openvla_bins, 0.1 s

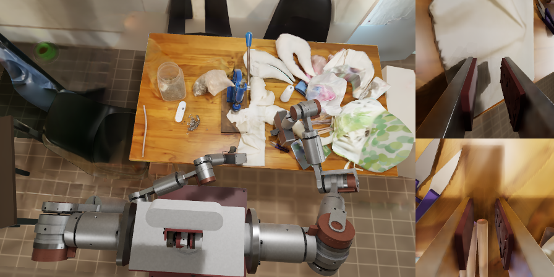R 359 -11 1369, 1 32 95, -19 -93 31, 16. L 169 91 1323, 66 -1 75, 75 -3 -66, 18. Camera 1312, 0 -32 -95

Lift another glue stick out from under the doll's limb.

129 128 128 128 128 128 48 128 128 128 128 128 128 50
